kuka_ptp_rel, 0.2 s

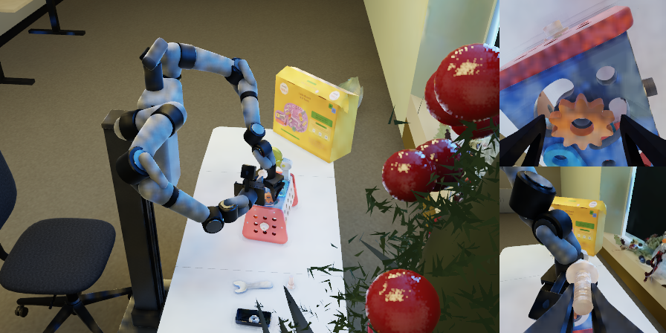R joints -24 92 -55 -117 64 -45 -52, 359 -161 353, 25 97 1, 97 -25 2, 13. L joints -67 23 -89 -102 -6 39 -58, 376 -9 172, 1 -2 -100, -85 53 -2, 63. Camera 500 -1527 1342, -10 82 -56, 99 12 0

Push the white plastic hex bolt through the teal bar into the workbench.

R: GRIP(0.0)
L: PTP_REL {A1 -1.23, A2 1.42, A3 0.95, A4 -2.15, A5 0.97, A6 -0.35, A7 -0.39}
L: GRIP(64.4)
